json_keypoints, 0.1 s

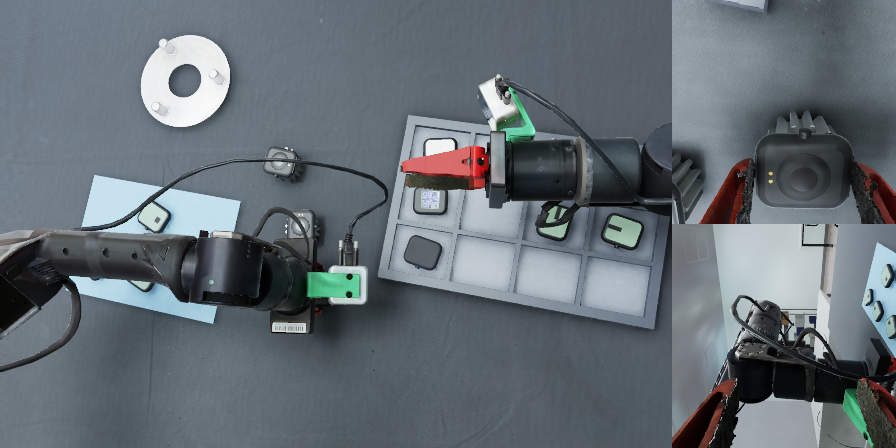R 440 -164 218, 3 100 0, 1 0 -100, 54. L 343 -15 41, -1 -13 -99, -100 2 0, 46. Camera 298 -215 852, 15 21 -97, 0 -98 -21
{"right": {"points": [436.8, -284.0, 218.3, 440.2, -164.0, 255.2, 440.6, -164.0, 181.4]}, "left": {"points": [343.7, 1.3, 159.5, 309.6, -14.0, 40.7, 375.9, -15.6, 40.4]}}

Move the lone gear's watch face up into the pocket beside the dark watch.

{"right": {"points": [436.8, -283.9, 218.3, 440.1, -164.0, 255.2, 440.6, -164.0, 181.5]}, "left": {"points": [343.6, 1.2, 159.3, 318.0, -14.5, 40.5, 367.5, -15.7, 40.3]}}
